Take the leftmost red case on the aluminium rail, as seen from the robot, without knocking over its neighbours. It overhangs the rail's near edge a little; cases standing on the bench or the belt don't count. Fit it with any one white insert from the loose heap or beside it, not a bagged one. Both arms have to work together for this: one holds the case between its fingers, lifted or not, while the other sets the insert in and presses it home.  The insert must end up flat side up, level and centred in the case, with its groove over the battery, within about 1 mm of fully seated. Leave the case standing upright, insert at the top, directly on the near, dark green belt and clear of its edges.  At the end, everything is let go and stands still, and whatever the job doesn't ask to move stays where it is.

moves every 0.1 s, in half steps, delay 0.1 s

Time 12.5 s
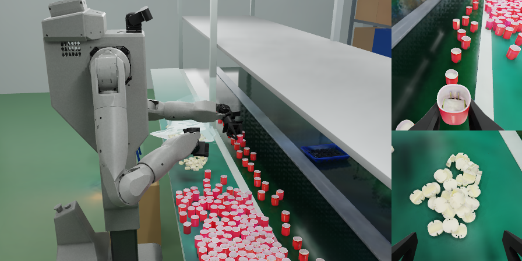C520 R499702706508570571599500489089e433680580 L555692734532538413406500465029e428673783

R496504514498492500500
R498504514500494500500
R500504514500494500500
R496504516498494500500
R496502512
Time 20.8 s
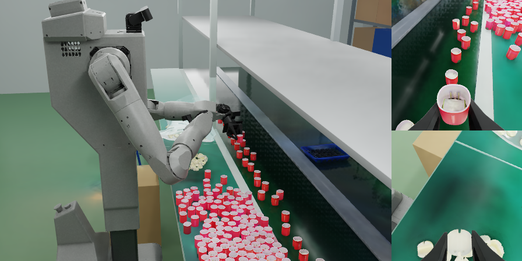C520 R489698740461574555581498559025e473675609 L555692734532538413406500465029e428673783

R550484477504508503500
R549490479504506503500
R555488481504508503500
R568480479504510503500
R553484483502508502500
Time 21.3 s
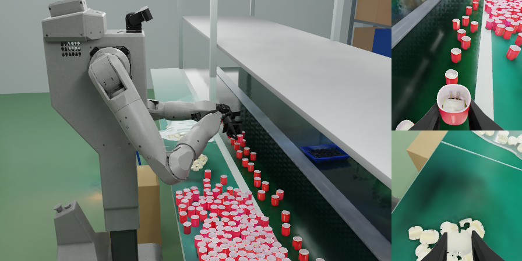C520 R501693736463570561585498553025e474674607 L555692734532538413406500465029e428673783

R555486481504508503500
R561480482506508503500
R570480479506510503500
R551486483502508500500
R553484483502508500500
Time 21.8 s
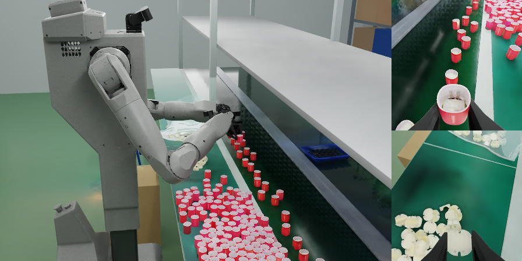C520 R516689732467567566589498546025e476672606 L555692734532538413406500465029e428673783

R561482482504508503500
R571480480505510505500
R555482485504508503500
R552480487504506501500
R557478486504506503500
